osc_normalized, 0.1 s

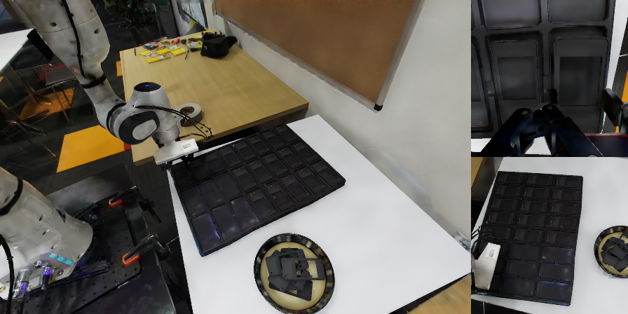R 372 130 67, 0 0 -100, -99 13 0, 51. Camera 304 -496 696, 31 63 -71, 85 -52 -10

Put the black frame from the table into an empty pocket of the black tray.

[0.000, 0.003, -0.007, 0.000, 0.000, 0.000, 0.19]
